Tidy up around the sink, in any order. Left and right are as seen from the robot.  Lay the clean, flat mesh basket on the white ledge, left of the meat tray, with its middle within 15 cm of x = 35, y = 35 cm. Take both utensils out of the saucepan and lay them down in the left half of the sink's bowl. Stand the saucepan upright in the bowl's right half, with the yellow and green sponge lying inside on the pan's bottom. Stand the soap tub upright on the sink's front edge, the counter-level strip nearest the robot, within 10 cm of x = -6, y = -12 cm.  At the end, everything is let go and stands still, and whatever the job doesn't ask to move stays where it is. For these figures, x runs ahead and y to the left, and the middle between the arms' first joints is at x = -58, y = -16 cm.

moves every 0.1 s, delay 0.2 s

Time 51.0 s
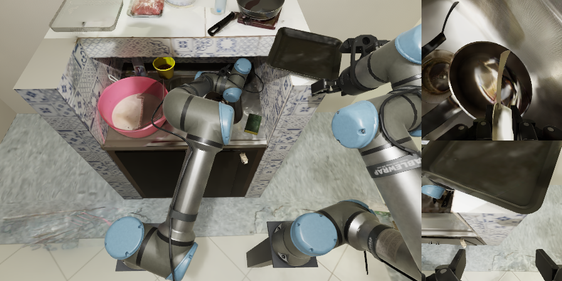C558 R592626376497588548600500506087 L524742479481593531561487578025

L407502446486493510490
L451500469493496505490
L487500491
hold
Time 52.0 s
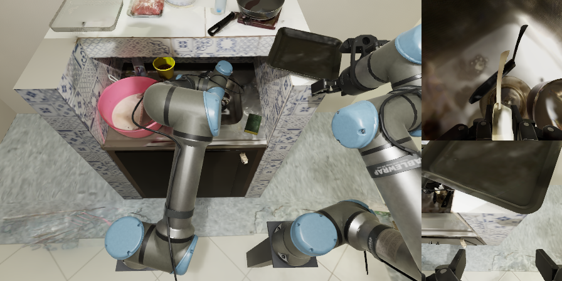C558 R592626376497588548600500506087 L491745460465593512554509584025

L474518462496497509490
L493504489
hold
hold
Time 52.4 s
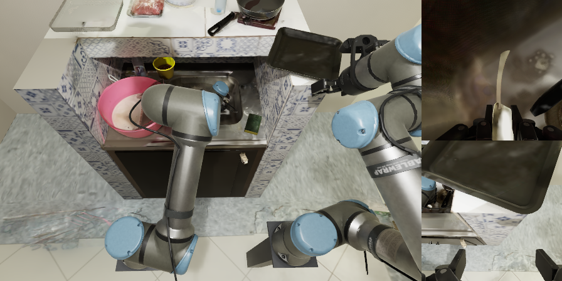C558 R592626376497588548600500506087 L477756440451587501546524585025

hold
L500506500
L500512500
L499517500499500499490
L499517500
L500514500
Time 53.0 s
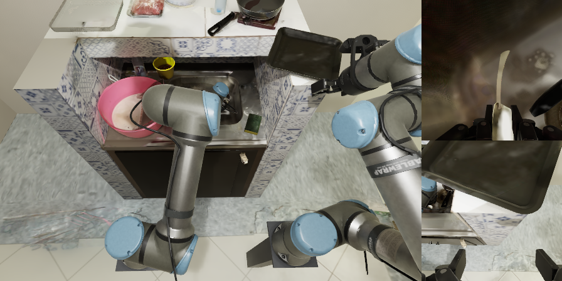C558 R592626376497588548600500506087 L477759440451587502546524585025

L500511500
L500506500
L500503500
L500502500500500500516
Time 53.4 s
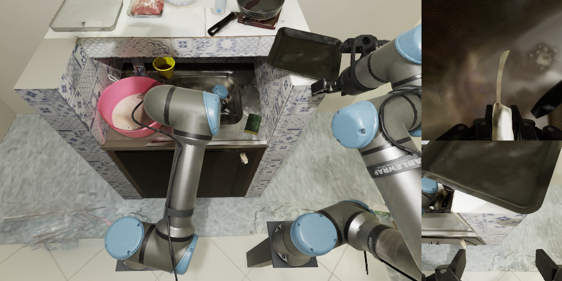C558 R592626376497588548600500506087 L477763440452587501546525585025

L500502500500500500516
L500502500500500500516
L500501500500500500509
hold
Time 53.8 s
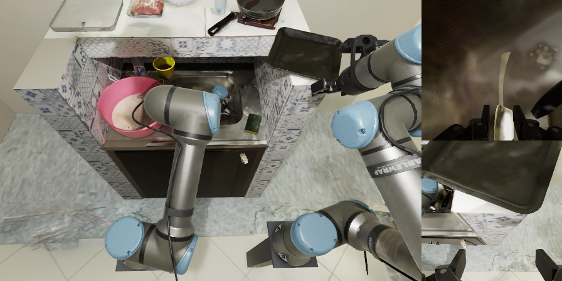C558 R592626376497588548600500506087 L477763440452587501546524585037

hold
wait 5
L501494500500500500510
L501488500500500500510
L501482500500500500509
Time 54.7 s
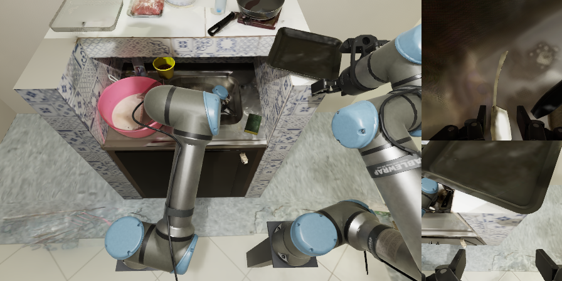C558 R592626376497588548600500506087 L477763440452587501546524585042

L501481501
L501481500
L501482500
L502482501500500500536
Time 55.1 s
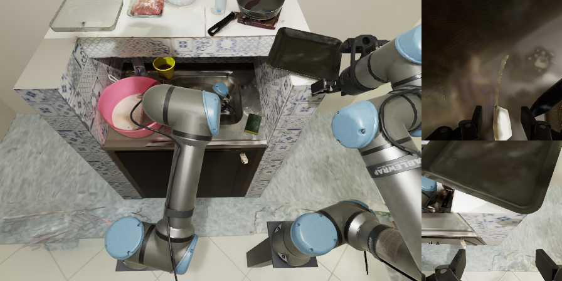C558 R592626376497588548600500506087 L478759440452587501546524585051

L503483502500500500536
L505482503500500500534
L505481503500500500522
L504481502500500500510
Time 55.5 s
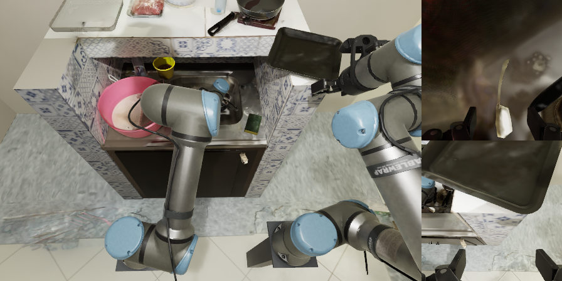C558 R592626376497588548600500506087 L478754440451587501546525585065

L504481502
L502488502
L502493501
L500498500
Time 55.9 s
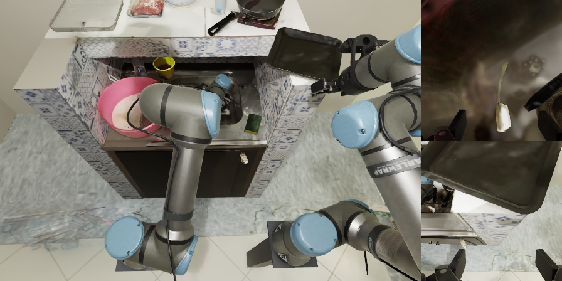C558 R592626376497588548600500506087 L480747441451587501546525585087

L500498500
L500498500
L500498500
hold
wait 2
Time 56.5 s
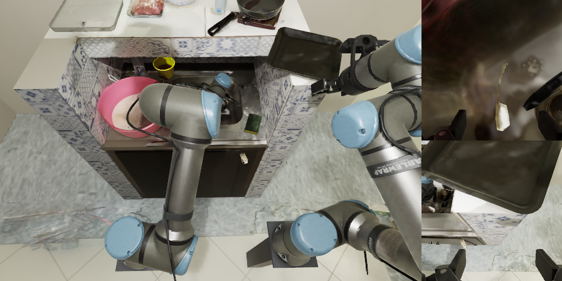C558 R592626376497588548600500506087 L480746441451587501546525585087

hold
L518482499502504495500
L559442495505512483500
L596404487509521473500
L572428489507516480500
L548450488505512487500
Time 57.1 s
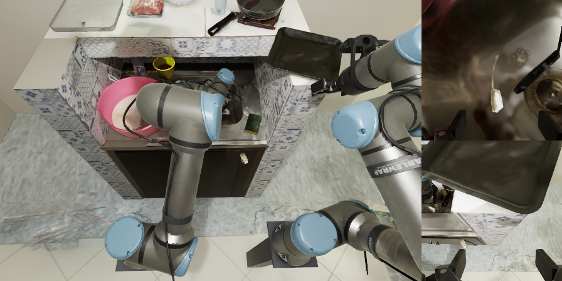C558 R592626376497588548600500506087 L492734440463593508556515581087

L518482495502505495500
L514486496501504496500
hold
hold
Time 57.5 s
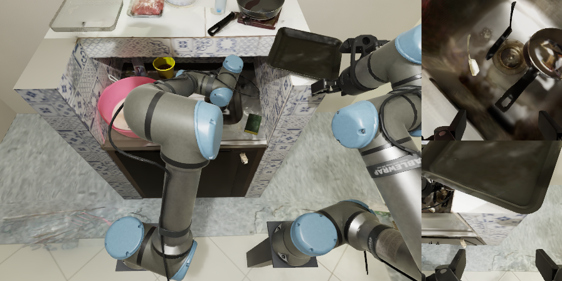C558 R592626376497588548600500506087 L509716436481597517568500573087

hold
L504502499500503500500
L516504496498509498500
L533507491496519496500
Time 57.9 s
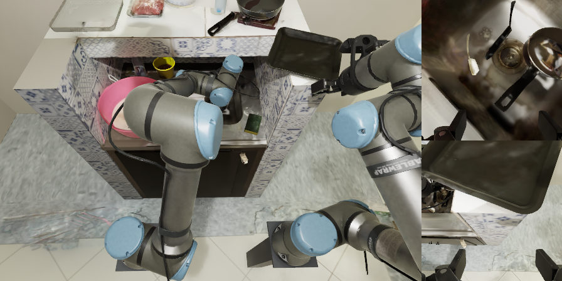C558 R592626376497588548600500506087 L509716436481597517569500573087

L548511485495527495500
L557511481495533494500
L562511477495536493500
L560511475495536493500
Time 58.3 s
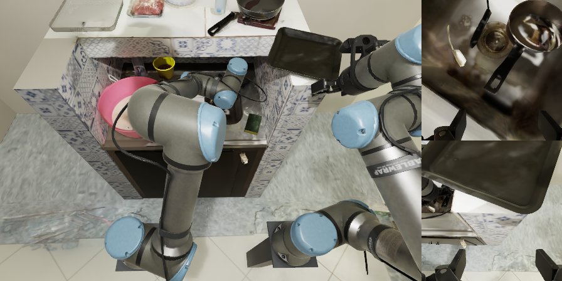C558 R592626376497588548600500506087 L522718432490598516584500553087

L555509477497532493500
L544506481498526495500
L528504487499517496500
L513502494499508499500
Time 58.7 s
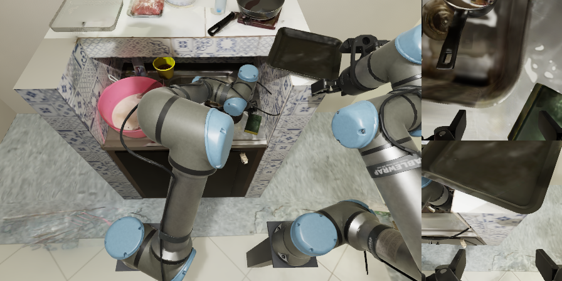C558 R592626376497588548600500506087 L542722424505599512599494514087

L503501498
hold
hold
hold
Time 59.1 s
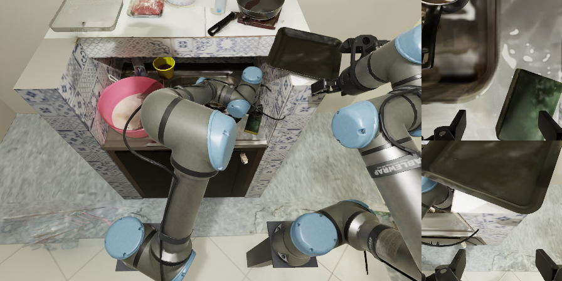C558 R592626376497588548600500506087 L547722421508599510600492503087

L502500499502502498500
L505498497505506495500
L509495493509512492500
L510489490513516490500
L511487486515517490500
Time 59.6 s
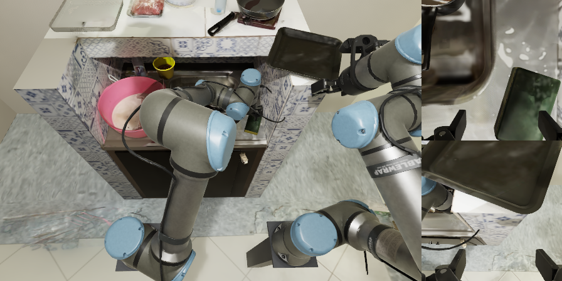C558 R592626376497588548600500506087 L549722420512598513599488498087

L509486486514516491500
L506489490509511494500
L502494495504505497500
L500497499
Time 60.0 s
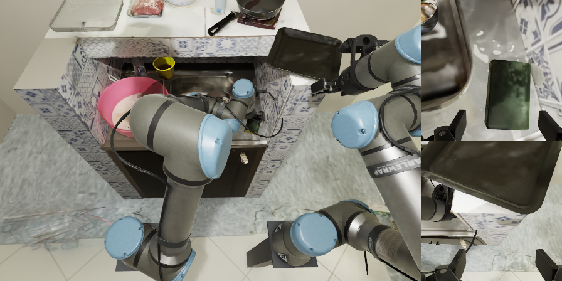C558 R592626376497588548600500506087 L552719416527593525595479476087

hold
hold
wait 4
L503505502
L505510503500501500500
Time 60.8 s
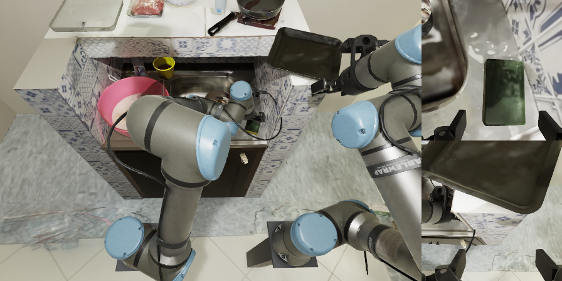C558 R592626376497588548600500506087 L552717415530592527594478473087

L508515505
L508515505
L507511504501501500500
L506511503
L506513503
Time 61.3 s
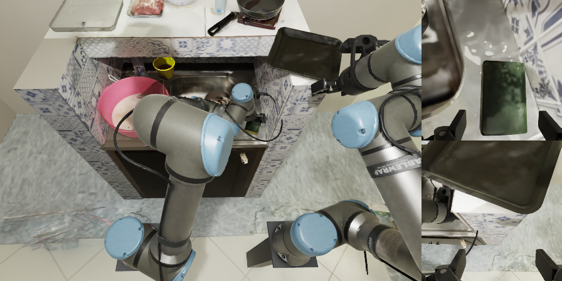C558 R592626376497588548600500506087 L554721416530592526593478472087

L507517504
L507515505
L506512504
L504507501
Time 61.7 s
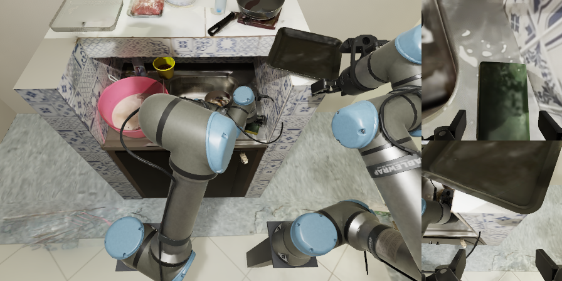C558 R592626376497588548600500506087 L557726418530592527593478471087

L502503500
L501501500500500500460
L500501501500500500460
L500501501500500500460
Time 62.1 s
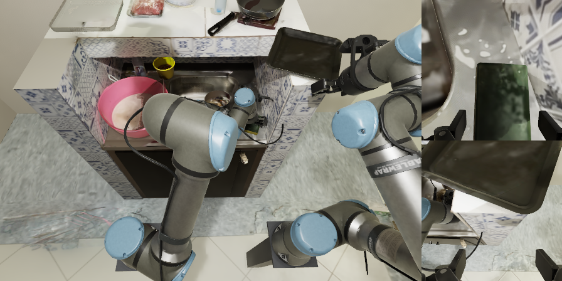C558 R592626376497588548600500506087 L558728418530592527593478471086

L500500500500500500460
L500501500499500500460
L500500500500500500460
L500500500500500500460
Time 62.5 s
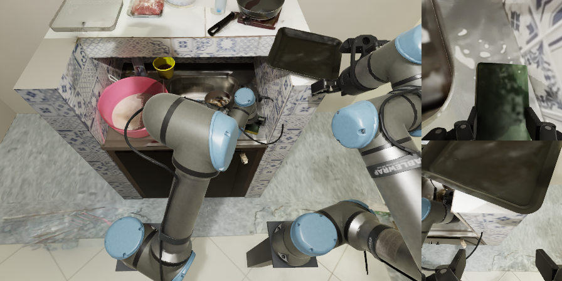C558 R592626376497588548600500506087 L558728418530591527593478471059

hold
hold
hold
hold
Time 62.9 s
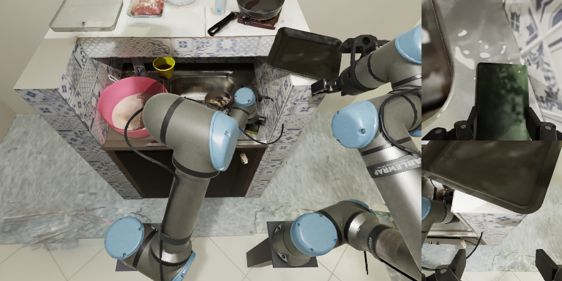C558 R592626376497588548600500506087 L558728419530591527593478471059

L498495499
L496489499
L495483500
L495482501
L496482501
L495482501
L495482500
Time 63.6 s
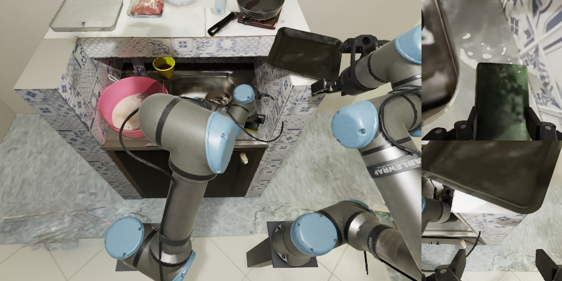C558 R592626376497588548600500506087 L556724418530592527593478471059

L496483501
L498489500
L499495501
L500497502
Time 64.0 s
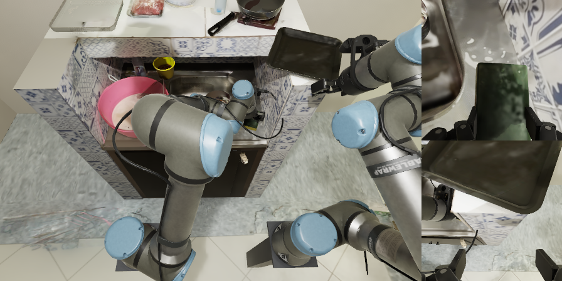C558 R592626376497588548600500506087 L554718418530592527593478471059

L500498501
L501498501
L501498501
L501498501
L500498501
L500498501
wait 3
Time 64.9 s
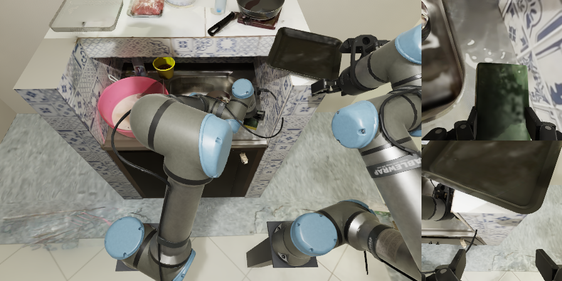C558 R592626376497588548600500506087 L554717418530592527593478471059

L499500501
L497501504499496500490
L493502509499491500490
L488504515499484500490
L484506519499480501490
L481506522500476500490
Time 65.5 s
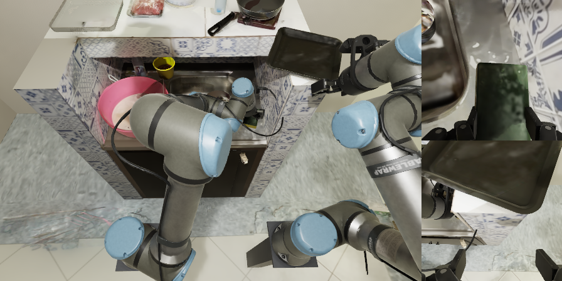C558 R592626376497588548600500506087 L553717420528592529595478478059

L478506525500474500490
L475506527501471499490
L474505528502468499490
L472505528503466498490
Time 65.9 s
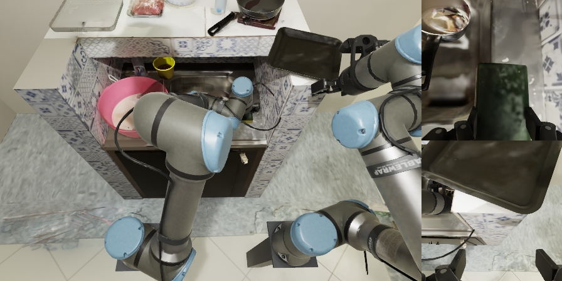C558 R592626376497588548600500506087 L546718429519591536597477507059

L471504528504466497490
L470503528505466496490
L470502527506467496490
L471501526506468496490
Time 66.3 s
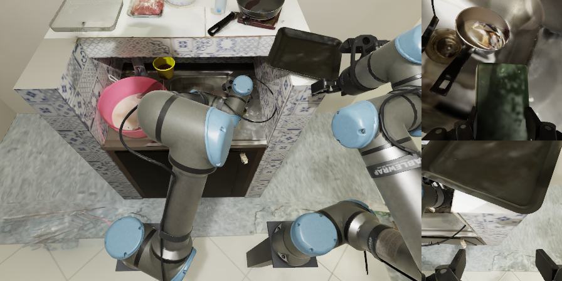C558 R592626376497588548600500506087 L536719439504589545585473545059

L472500523507469495490
L474500520507471495490
L476500517507475496490
L479500515507479496490
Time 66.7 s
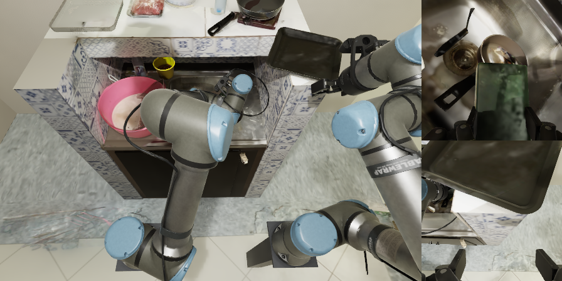C558 R592626376497588548600500506087 L526718449490585551559464572059

L483500512506482497490
L487501509505486497490
L492501505502492499490
L496502501501497499490
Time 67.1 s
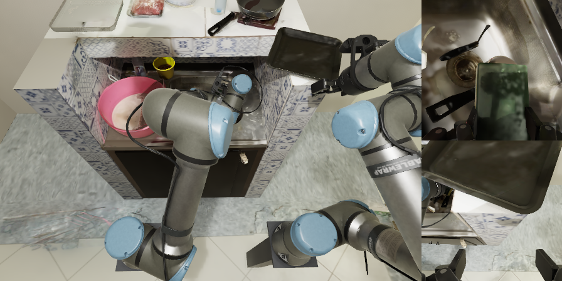C558 R592626376497588548600500506087 L519717454480582554536455581059

L499503500
L499503499
L500503499
L500503499
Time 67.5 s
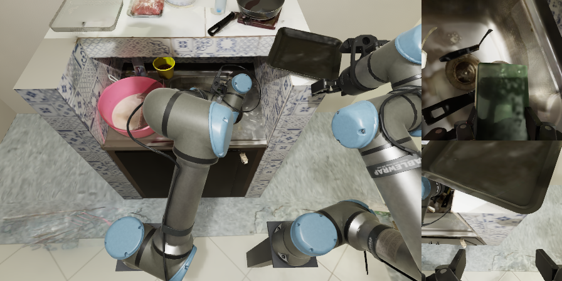C558 R592626376497588548600500506087 L518717455479581555532453582059

L500502499
hold
hold
hold
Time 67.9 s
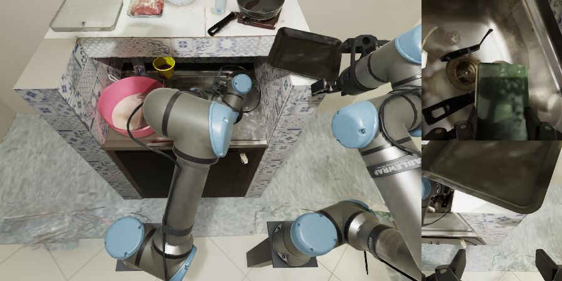C558 R592626376497588548600500506087 L517718455479581555532453582059

L500503503499499500490
L501508512499496500490
L502514526498491499490
L502520537498486498490
L502525543497483498490
L500530544497481499490
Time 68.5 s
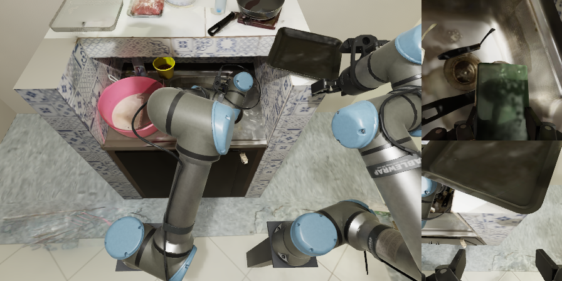C558 R592626376497588548600500506087 L518721460475582551525454585059

L498533543498481499490
L497534539499481499490
L496532534499482500490
L496526527499484500490
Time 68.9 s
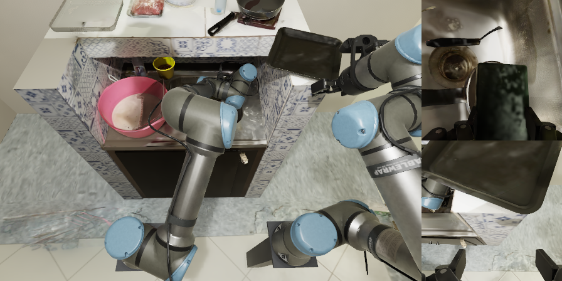C558 R592626376497588548600500506087 L518732476466584542504457590059

L495521519499488501490
L496513511500492500490
L498506505500496500490
L499500502
